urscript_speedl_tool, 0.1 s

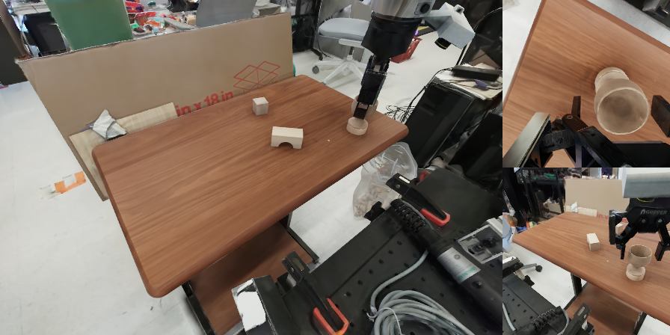R 231 265 448, 0 100 0, -44 0 -90, 71. Camera 321, 1 70 71, 100 -1 0

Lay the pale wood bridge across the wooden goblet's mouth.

speedl(in_tool([-0.068, 0.066, -0.093, -0.02, 0.02, -0.10]), a=5)
rq_move(47)
